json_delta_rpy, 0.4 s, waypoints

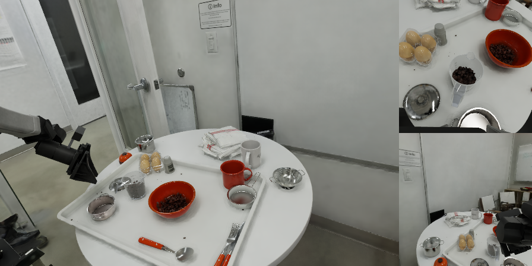R 393 219 135, 55 -51 -67, -58 -81 14, 55. Camera 72 -517 592, 72 54 -44, 54 -83 -14

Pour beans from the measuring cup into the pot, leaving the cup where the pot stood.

{"arm": {"position": {"x": 39.5, "y": 5.3, "z": -7.1}, "rotation": {"roll": 3.7, "pitch": -10.1, "yaw": -16.4}, "grip": 0.87}}
